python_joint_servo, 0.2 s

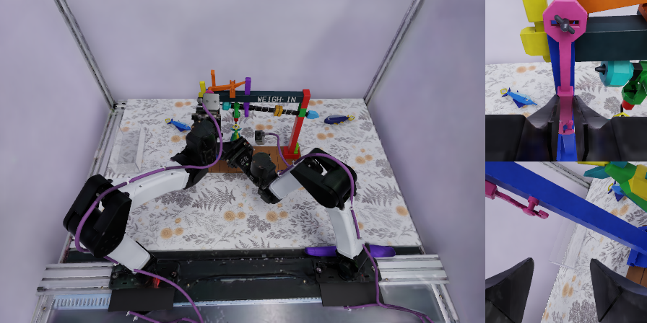R joints 45 122 53 74 8 63, 384 88 145, 80 60 8, 33 -32 -89, 60. L joints -38 87 53 33 -37 2, 418 109 270, 100 -2 1, -2 -100 -4, 14. Camera -199 42 899, 57 -4 -82, -3 -100 2
right.servo_j([0.783, 2.134, 0.925, 1.283, 0.138, 1.094])
right.gripper.move(0.060)
left.servo_j([-0.666, 1.515, 0.927, 0.585, -0.645, 0.044])
left.gripper.move(0.014)

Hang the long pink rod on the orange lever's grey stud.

left.servo_j([-0.672, 1.522, 0.922, 0.620, -0.651, 0.022])
left.gripper.move(0.000)
